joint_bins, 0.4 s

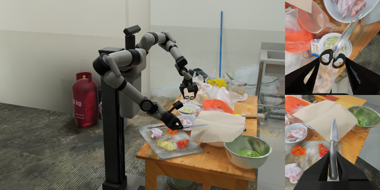R joints -28 101 -62 -133 55 -6 -4, 408 -227 150, 63 49 -61, 61 -79 0, 20. L joints -55 79 -71 -140 24 68 -28, 354 237 147, 11 6 -99, -92 -38 -13, 69. Torso joints 600. Base. Camera 739 -1676 865, -33 88 -34, 94 35 0

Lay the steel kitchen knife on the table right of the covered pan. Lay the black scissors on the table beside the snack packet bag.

130 131 125 138 148 119 147 39 127 161 100 120 191 106 198 180 128 128 128 128
